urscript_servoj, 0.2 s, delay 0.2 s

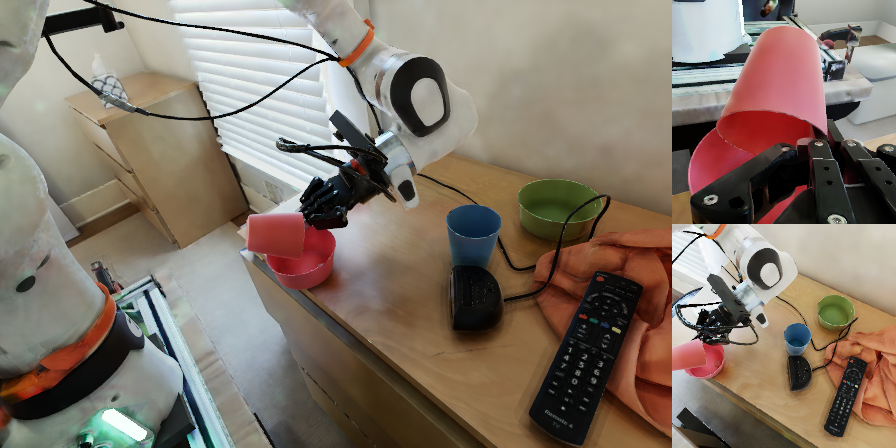R joints 27 46 -28 -108 29 73 -8, 312 83 75, -91 29 -30, 29 96 4, 5. Camera 136 -391 441, 38 70 -61, 79 -58 -18
servoj([0.4699, 0.7995, -0.4951, -1.8857, 0.5092, 1.2782, -0.1347])
rq_move(239)

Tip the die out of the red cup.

servoj([0.7133, 0.3582, -0.6301, -2.3137, 0.4463, 1.7128, 0.0279])
rq_move(255)
